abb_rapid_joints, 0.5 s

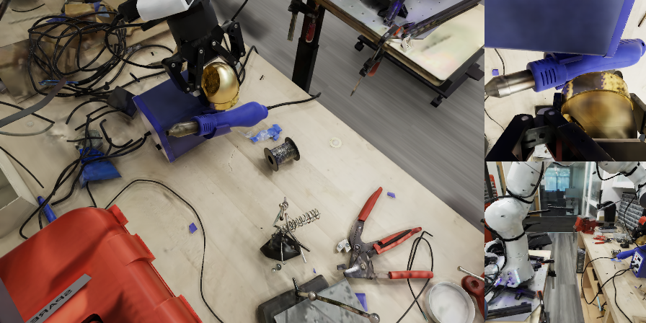R joints 1 30 0 -95 30 122 -104, 675 100 179, 0 41 -91, -100 3 2, 67. Camera 901 413 653, -30 -34 -89, -74 67 -1
MoveAbsJ [0.8,29.6,0.4,-94.7,29.7,121.7,-104.0], vmax, fine, tool0;
g_MoveTo 66.9;

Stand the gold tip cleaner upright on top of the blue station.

MoveAbsJ [-4.8,44.5,0.1,-67.4,26.9,107.1,-106.9], vmax, fine, tool0;
g_MoveTo 26.6;
